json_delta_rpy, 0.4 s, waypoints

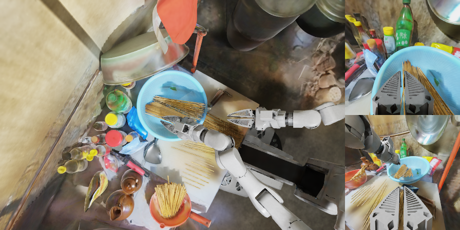R 416 -113 164, 83 32 -46, 31 -95 -9, 12. L 699 20 132, 78 1 -63, 6 -100 5, 11. Camera 640 61 1379, 3 -6 -100, -92 -40 0

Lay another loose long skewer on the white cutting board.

{"right": {"position": {"x": -0.1, "y": 0.3, "z": 0.0}, "rotation": {"roll": 0.1, "pitch": 0.1, "yaw": 0.0}}, "left": {"position": {"x": 28.4, "y": -4.6, "z": -22.3}, "rotation": {"roll": -0.1, "pitch": -0.2, "yaw": 0.1}, "grip": 0.10}}
